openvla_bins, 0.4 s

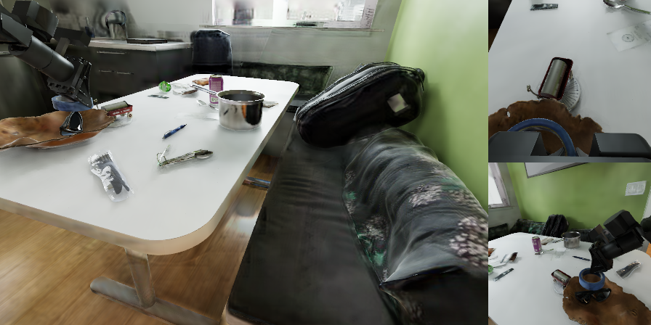R -448 -166 670, 15 21 97, 95 24 -20, 12. Camera 299, 4 -87 -48

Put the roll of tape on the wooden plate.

90 144 107 131 110 123 0
